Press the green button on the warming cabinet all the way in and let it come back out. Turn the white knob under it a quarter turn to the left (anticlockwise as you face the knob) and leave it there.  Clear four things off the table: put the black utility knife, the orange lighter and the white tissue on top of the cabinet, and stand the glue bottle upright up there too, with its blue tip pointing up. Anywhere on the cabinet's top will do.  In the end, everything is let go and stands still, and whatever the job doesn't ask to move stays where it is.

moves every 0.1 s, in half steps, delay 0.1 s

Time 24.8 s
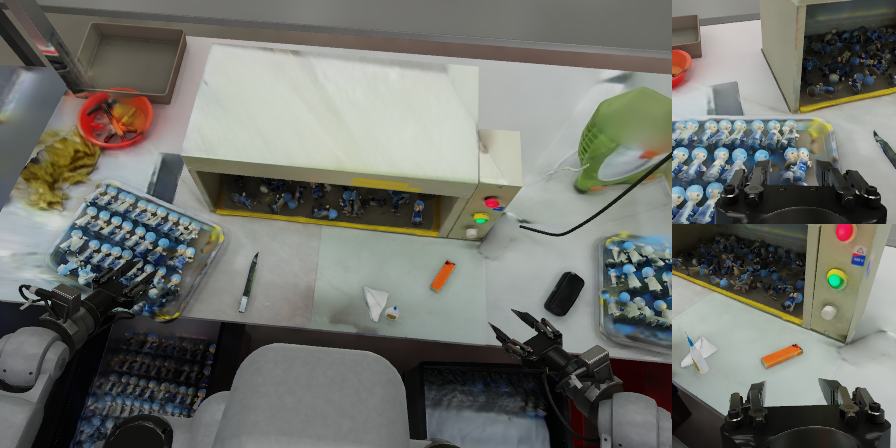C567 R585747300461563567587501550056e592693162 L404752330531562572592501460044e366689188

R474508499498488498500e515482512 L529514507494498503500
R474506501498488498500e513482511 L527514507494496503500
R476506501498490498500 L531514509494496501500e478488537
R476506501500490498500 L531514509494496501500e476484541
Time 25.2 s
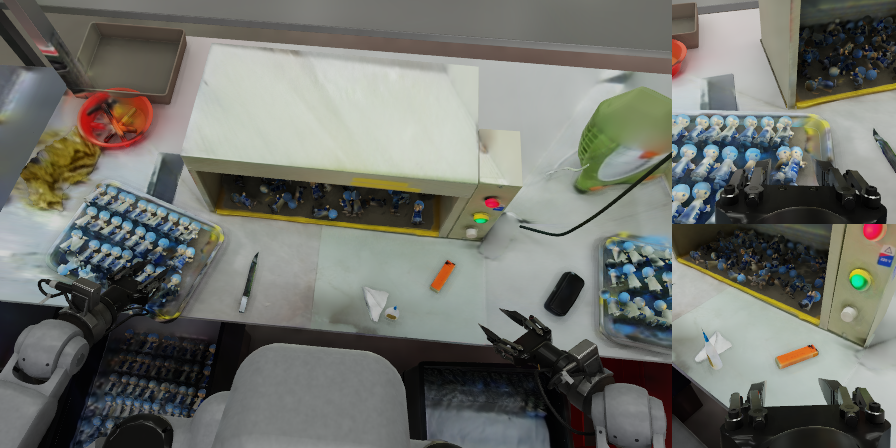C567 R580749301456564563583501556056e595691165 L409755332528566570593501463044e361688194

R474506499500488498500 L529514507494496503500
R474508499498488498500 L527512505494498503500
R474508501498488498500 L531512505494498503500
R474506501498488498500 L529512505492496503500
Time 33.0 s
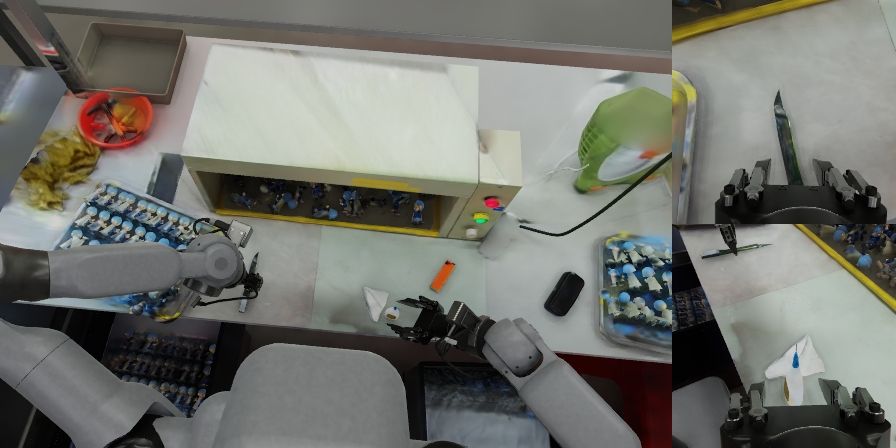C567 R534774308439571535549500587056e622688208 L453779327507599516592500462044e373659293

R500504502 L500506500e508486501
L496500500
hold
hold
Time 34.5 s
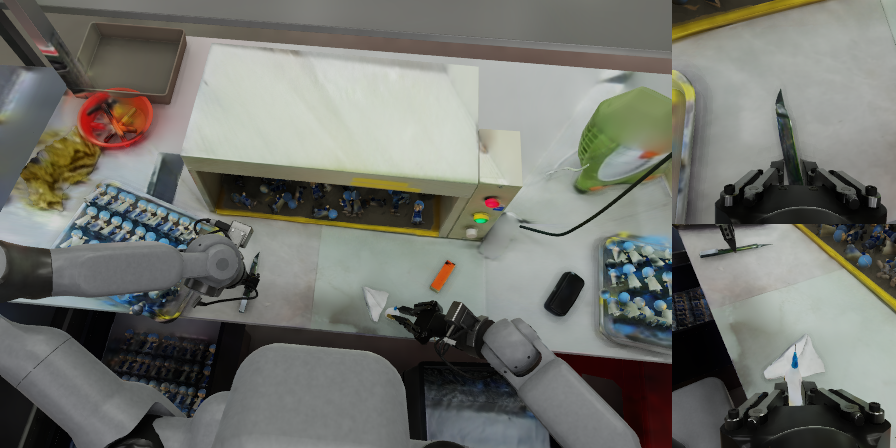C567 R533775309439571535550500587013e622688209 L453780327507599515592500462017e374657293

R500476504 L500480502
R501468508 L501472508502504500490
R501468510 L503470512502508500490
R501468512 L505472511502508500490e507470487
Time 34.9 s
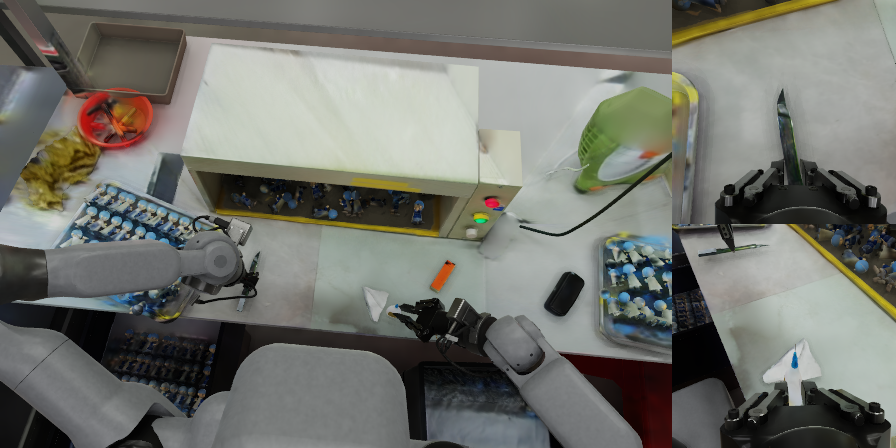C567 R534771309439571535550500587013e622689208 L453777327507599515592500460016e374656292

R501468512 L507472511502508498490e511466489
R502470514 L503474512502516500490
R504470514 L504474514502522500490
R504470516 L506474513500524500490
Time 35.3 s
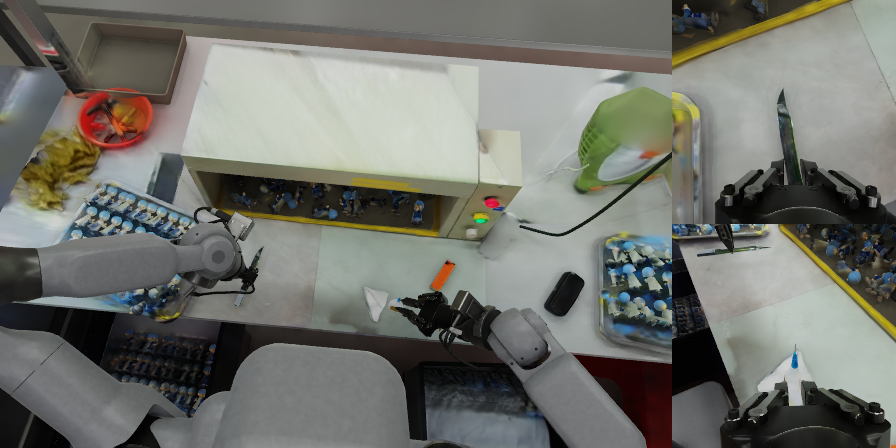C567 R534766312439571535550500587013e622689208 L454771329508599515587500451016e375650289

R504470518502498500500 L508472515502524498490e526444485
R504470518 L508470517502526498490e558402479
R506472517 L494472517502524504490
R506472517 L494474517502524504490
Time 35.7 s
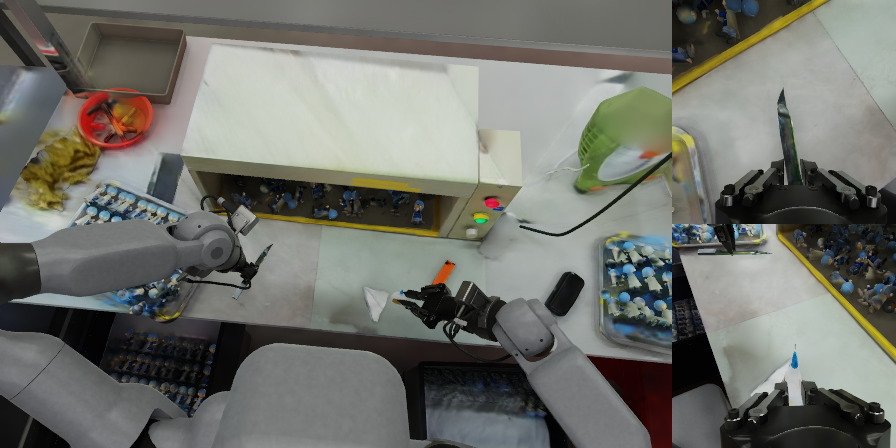C567 R536760315439571535549499587013e622690209 L456766331512598512575499433016e382639286

R504472518 L500476514502526502490e552438482
R504472518500498500500 L500474516502526502490e548446482
R506472517 L500474516502526502490
R506472517 L502476516500524500490
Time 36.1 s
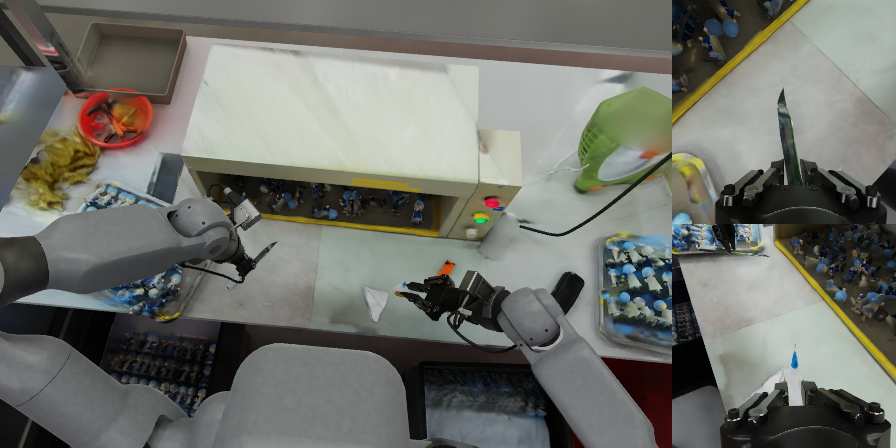C567 R537755318438571534548500588013e623690211 L456761333514598511560500420016e390628283

R506472517 L506476513500524498490e525474489
R504472518 L504474518502524500490e531470488
R506472519 L502474516502524502490
R506470517 L504474516502524500490
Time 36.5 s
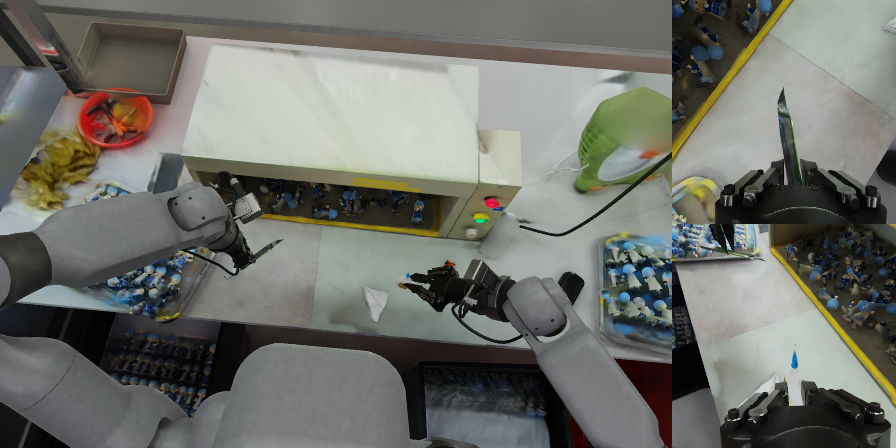C567 R537751321439571534548500588013e623690214 L457757335516598508546500411016e394625281

R506470517 L508474515502524500490e537472490
R504472518 L510472517502524498490e553464488
R504472518500498500500 L502474518500522502490
R506472517 L500476518500520502490
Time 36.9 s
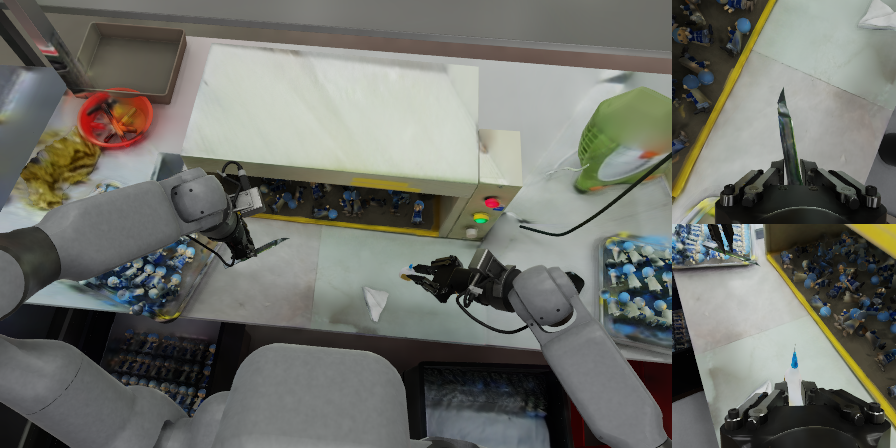C567 R539746324438571533548500588013e624690216 L459752337518598505529500404016e400620279

R506470519 L506474515502520500490e541478491
R506472519 L510474515502518500490e547474489
R506470517 L502474516502516502490
R506470517 L504474516500518500490
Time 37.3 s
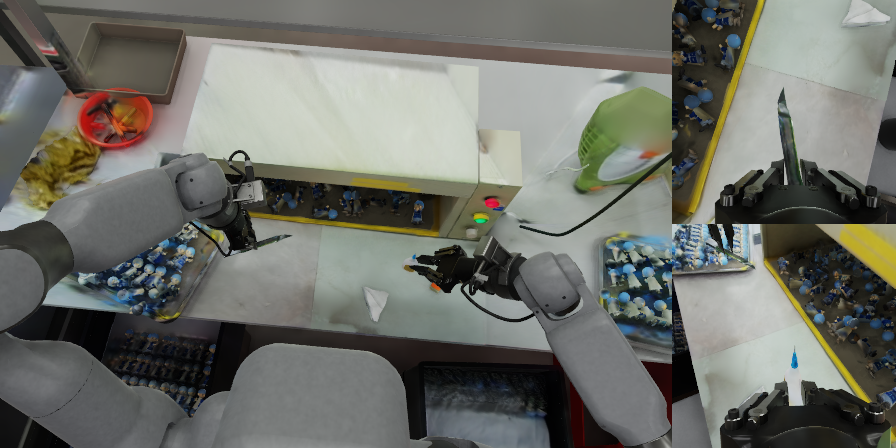C567 R540741328438572533547500588013e624689220 L460747339518598503514500401016e407617278

R504470518 L508474513500518500490
R504472518 L510474515502514500490e520492498
R506472517 L512476513502512500490e518492498
R506470517 L506474513500512502490
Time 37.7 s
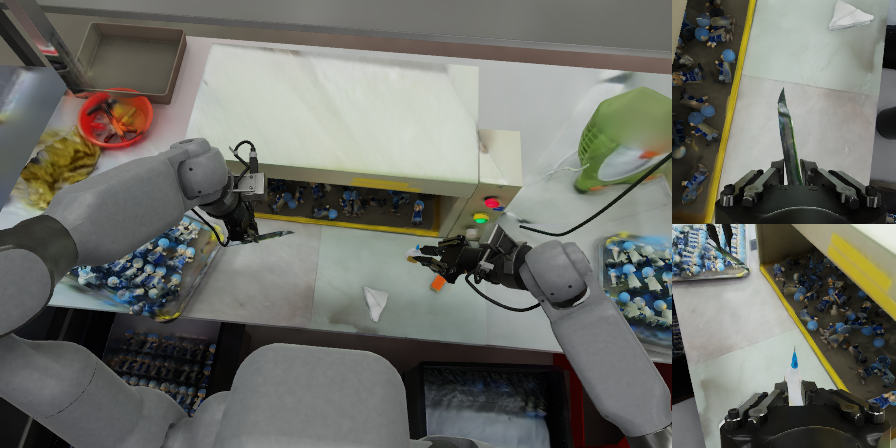C567 R541737330438572533547500588013e625689223 L461743341519598501504500400016e409616278

R506470515 L508474513500512500490
R506470515 L512474515502512500490
R506470517 L512474513500510500490
R504470518 L512474513500512500490
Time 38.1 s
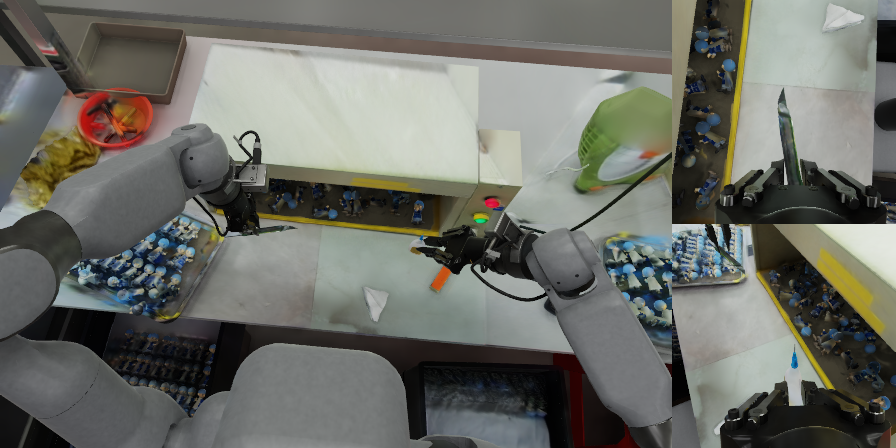C567 R542732333438572533547500588013e625688226 L463738343518598499496500400016e410615277

R506470515502502500500 L512474513502508500490e492504503
R506470513 L511476511500504500490e490504503
R504468514 L515476508500504498490
R504468516 L513476511
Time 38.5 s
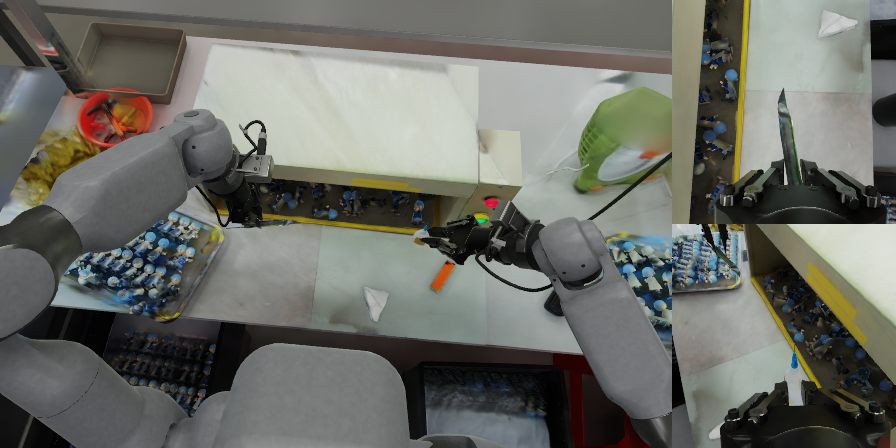C567 R543726336439571534548499588013e625687229 L464733345518598499491500400016e410615278

R506470515500502500500 L511474509500504500490
R506470513 L511472511500506500490
R508470513500504500500 L513472511
R508470513 L513474511502504500490
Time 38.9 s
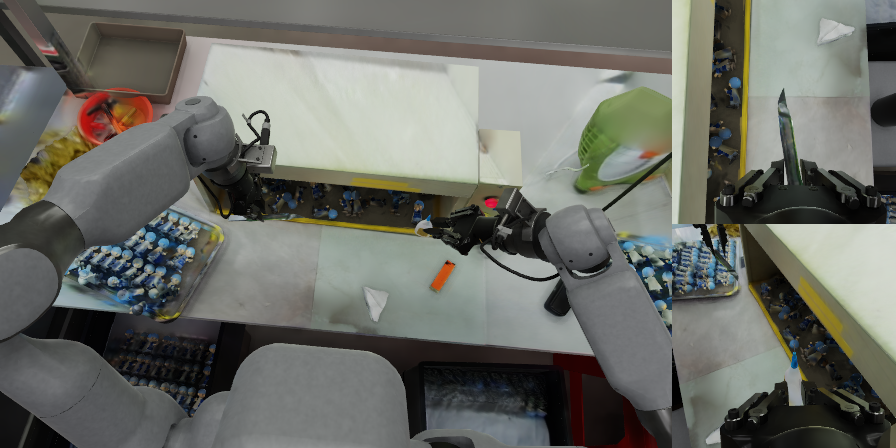C567 R544721339439571534548500588013e625683231 L466728347518598498489500401016e411615278

R508470515 L513474509e494504505
R506470513500502500500 L513474509e493506507
R506470513 L517476508
R508470513502504500500 L515476508
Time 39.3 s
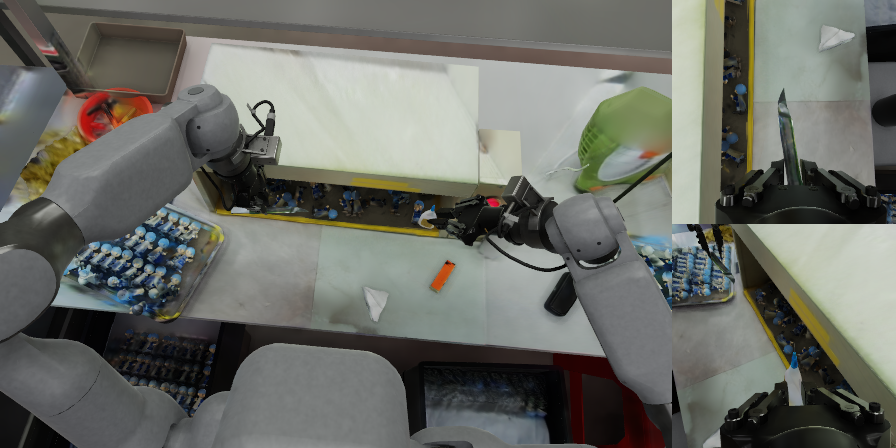C567 R545716342439571535550500587013e624677232 L469723349518598498488501401016e411615278

R508472513 L515476508
R508472513 L515476508500498500490
R506472513500502502500 L515478506
R503478510 L513482505e501502506
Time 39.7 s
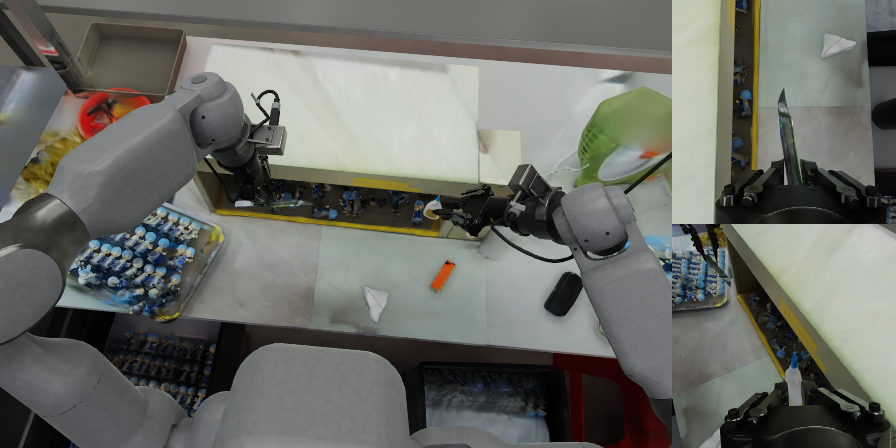C567 R547711345440571536551499586013e623673233 L471719350518598498488500401016e413615278

R503486508 L510486503e496504504
R500492502 L506494501
R498494500e498486496
R498496498e498488496
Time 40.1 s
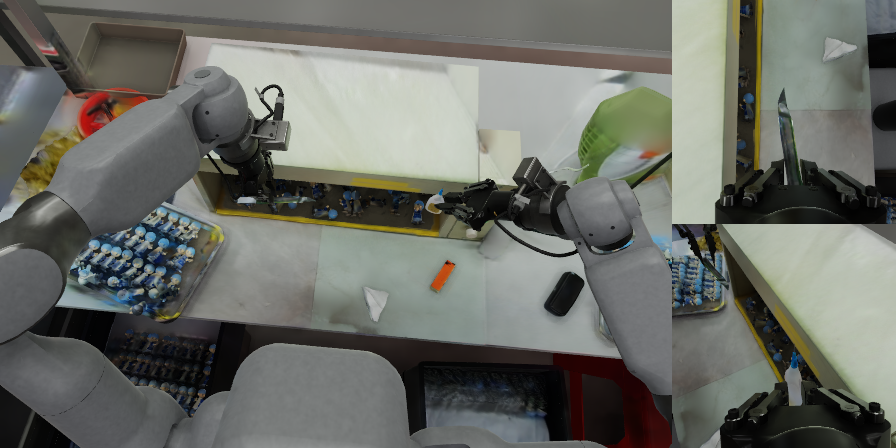C567 R547709346440571537552500585013e623671234 L472717351518598499488501401016e413615279

hold
hold
hold
hold
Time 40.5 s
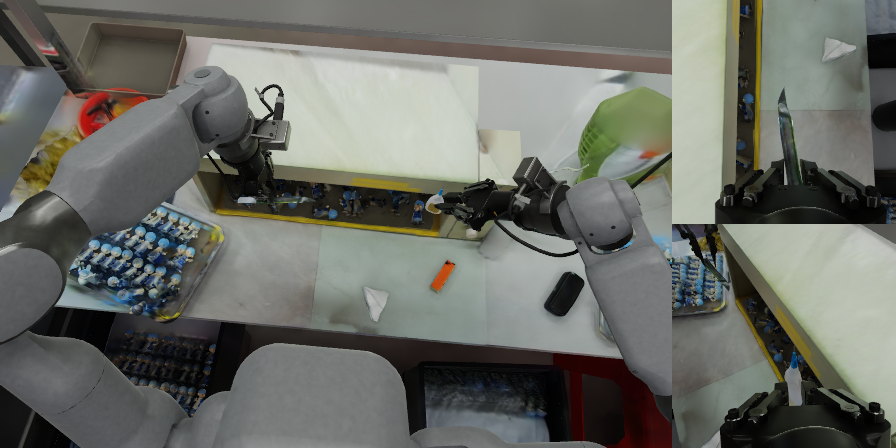C567 R547709346440571537552500585013e623670234 L472717351518598499488501401016e413615279

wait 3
R503492506 L507490505500498500490
R506484513500502500500 L513482509500496500490
R508480517 L519478510
R508482519500504500500 L519480512500496500490
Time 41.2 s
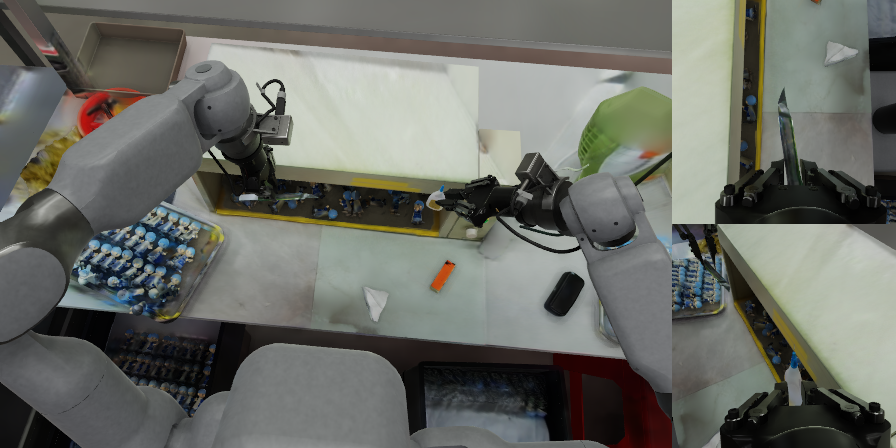C567 R548707347440571537552499585013e622668235 L474715352519598499490500400016e414615279

R508484519e487458506 L520480516
R510486521e484450504 L518480516500498502490
R515486522500504498500 L520482516500496502490
R513490523 L520484520
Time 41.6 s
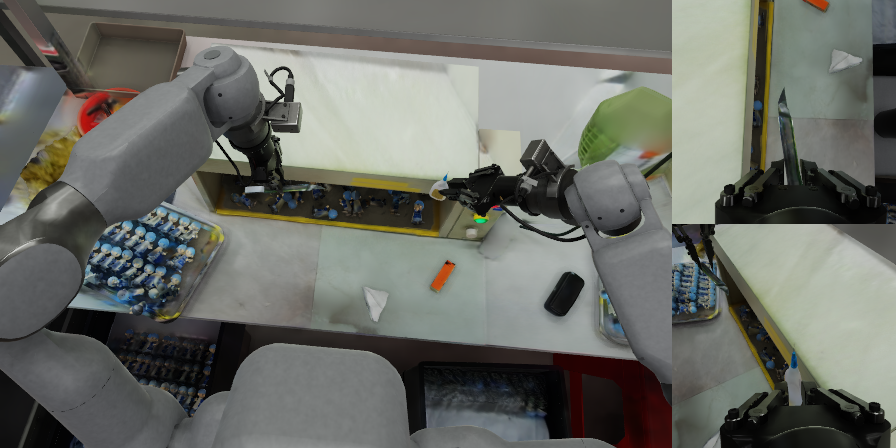C567 R549703351440571538554500584013e620661236 L477711354518598499493500400016e418615281

R511490523 L517488522500496500490
R509492523500504500500e481456508 L517488524
R509490525e479450506 L517490524500498500490
R515492524 L517490524500496500490
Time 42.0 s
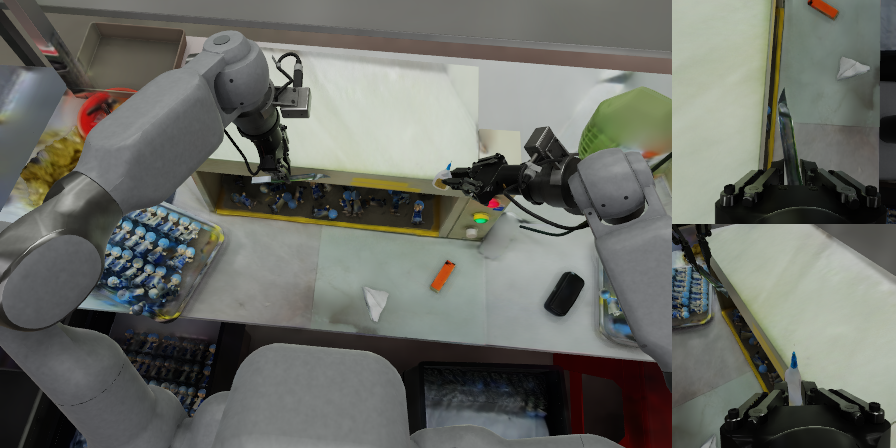C567 R550701356441570539555500583013e618655238 L480708359518598499495500400016e422615283

R513496525 L515492524
R511500523500504500500 L515494526
R509498523e477462513 L515496528500498500490e511514523
R509496525e474454515 L515496528e509514523
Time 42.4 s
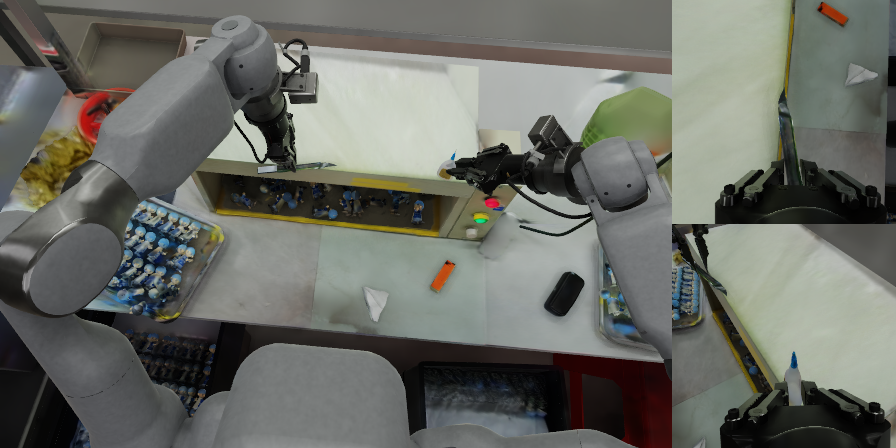C567 R552701360442570540557500582013e615651241 L483706364518598499497500400016e426617287

R515498526500504498500 L515496526500496500490
R513500525 L515496526
R511500525 L515496526
R509498523e480474520 L513500529502498500490
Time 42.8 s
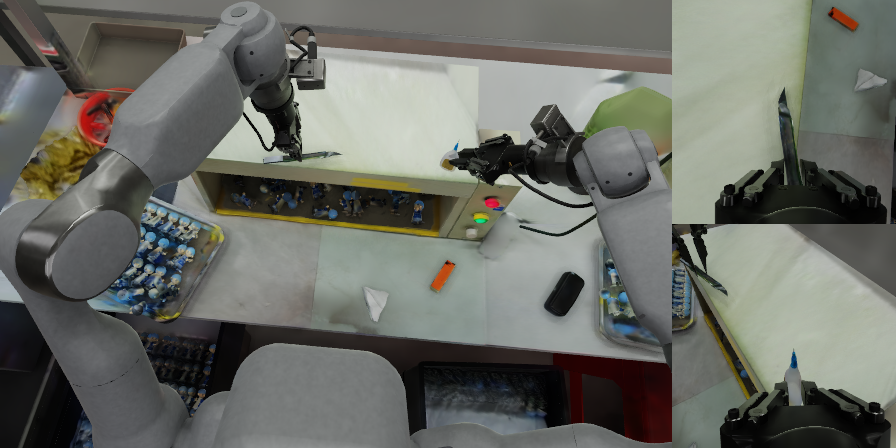C567 R554700365442571541558499582013e611645244 L486705369518598499499499400016e428619291

R508500521500502500500e478472519 L509502527
R510506519 L509502525500498500490
R508504515 L506502519
R505504511 L504504518
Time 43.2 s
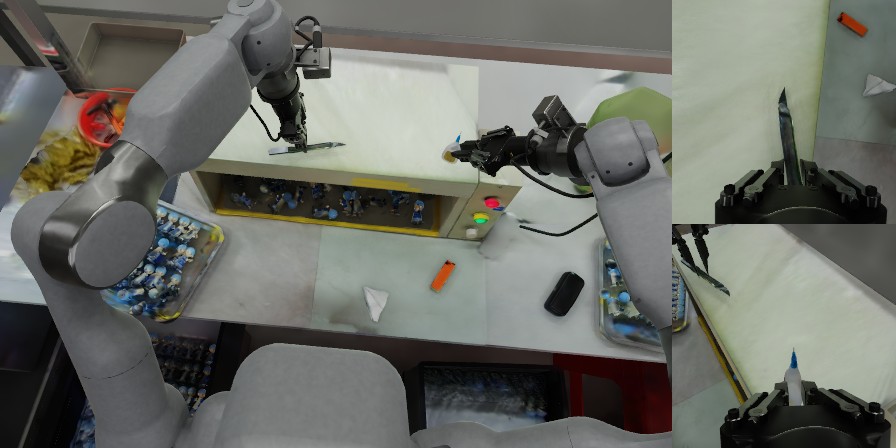C567 R556701370443571542559500581013e608641248 L488705374518598500501500400016e432622295

R503500508 L504504518500498502490
R501500506e489484505 L504504514
R501502506498502500500e487482508 L504506514e497512512
R505506507 L501508512e494512515
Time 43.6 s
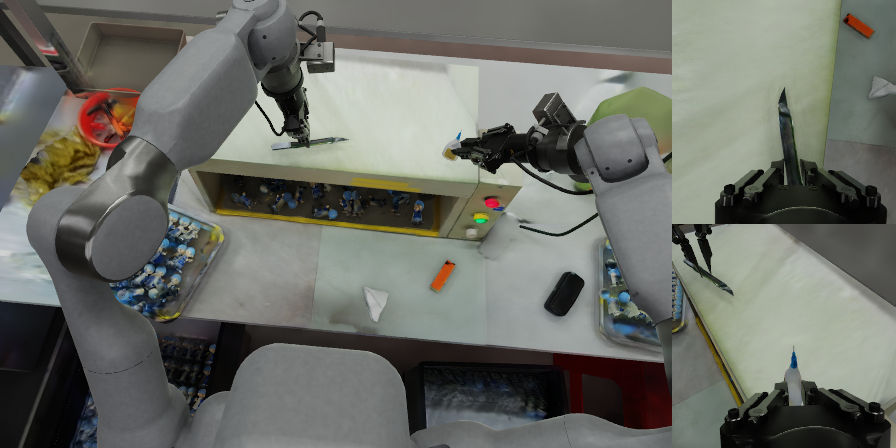C567 R556701371443570542559500581013e607640249 L489706377517598500501500400016e434624297

R505506509 L507506509
R503506510 L505504509
R503504510 L505504509
R503500506 L505504506
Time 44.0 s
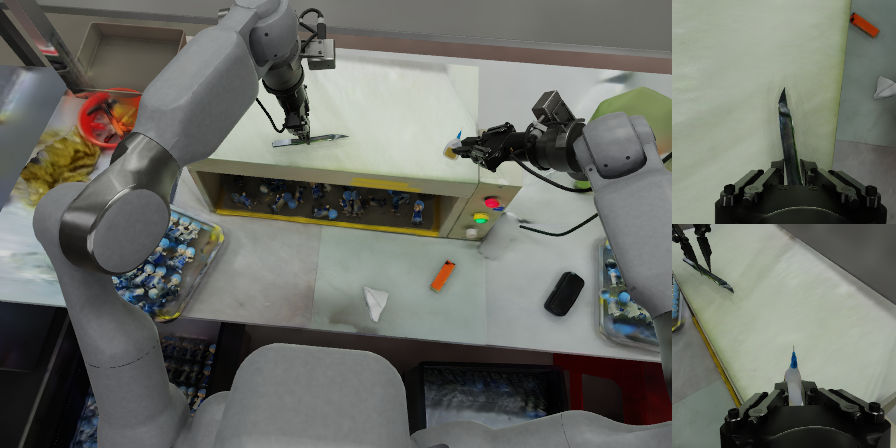C567 R557702372443571542560500580013e606639251 L489707379518598500502500400016e433626299

R500502504 L502504504
R498504504 L502506504
R500506504e493490505 L503508506
R501504506e491490505 L503508506
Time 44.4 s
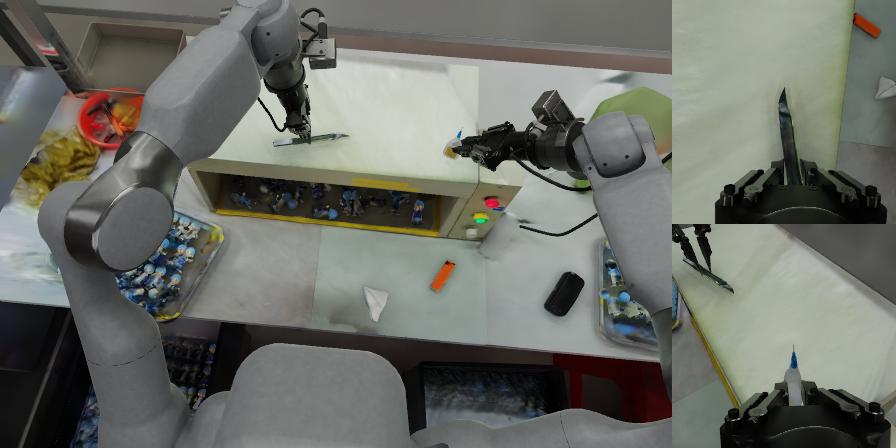C567 R557703373443571542559500580013e606639251 L490708380518598500502500400016e434627300

R505506506 L503508506502500500490
R503506506 L503508508
R502506504 L503508506
R502506502 L503508506
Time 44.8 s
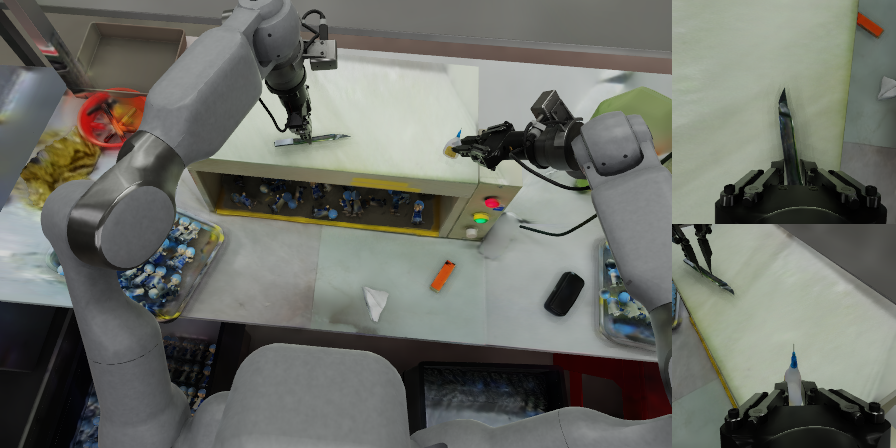C567 R557704374443571542559500580013e605638252 L490710381518598500502500400016e434627301

R500508502 L503508506
R500510502 L502508504
R500506500 L502506504
L502504502
